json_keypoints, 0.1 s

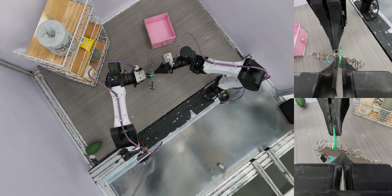R 275 -35 165, 32 93 -18, 94 -33 -2, 2. L 275 17 198, -32 -90 -28, -93 35 -6, 3. Camera 90 154 1181, 9 -6 -99, -58 -81 0
{"right": {"points": [236.4, -146.0, 186.9, 264.7, -30.9, 164.9, 285.5, -38.2, 164.5]}, "left": {"points": [313.9, 126.1, 231.6, 264.3, 21.6, 197.7, 286.0, 13.4, 199.1]}}

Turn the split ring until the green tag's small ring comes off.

{"right": {"points": [235.2, -146.9, 185.0, 266.1, -32.8, 162.3, 284.8, -39.7, 161.9]}, "left": {"points": [312.3, 134.9, 219.5, 262.4, 29.6, 189.2, 281.1, 22.7, 188.9]}}
